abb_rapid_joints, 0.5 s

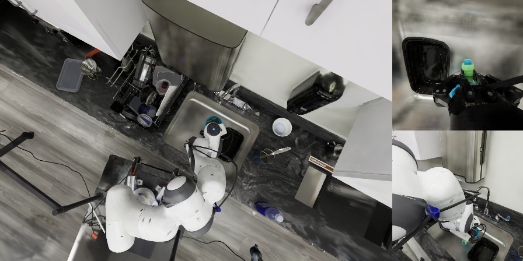R joints -66 51 33 -117 -60 150 16, 484 -259 85, 1 -1 -100, 10 99 -1, 29. Camera 304 -224 1346, 16 5 -99, 31 -95 0
MoveAbsJ [-66.3,51.3,32.7,-116.7,-59.9,150.1,15.7], vmax, fine, tool0;
g_MoveTo 28.7;

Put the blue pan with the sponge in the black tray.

MoveAbsJ [-66.2,51.6,33.1,-116.0,-58.0,148.7,13.6], vmax, fine, tool0;
g_MoveTo 0.2;
